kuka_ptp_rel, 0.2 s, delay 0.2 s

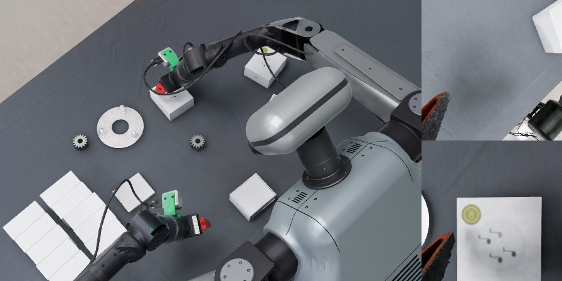R joints 26 169 -103 -39 -70 79, 596 -51 72, 43 8 -90, -8 -99 -13, 91. L joints -21 112 -28 20 63 -53, 218 203 131, -1 -42 -91, -51 -77 37, 91. Camera -81 399 1390, 32 -28 -90, -66 -75 0

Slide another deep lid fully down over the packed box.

R: PTP_REL {A1 -0.05, A2 0.20, A3 -0.35, A4 0.01, A5 0.08, A6 -0.09}
R: GRIP(91.4)
L: GRIP(91.6)
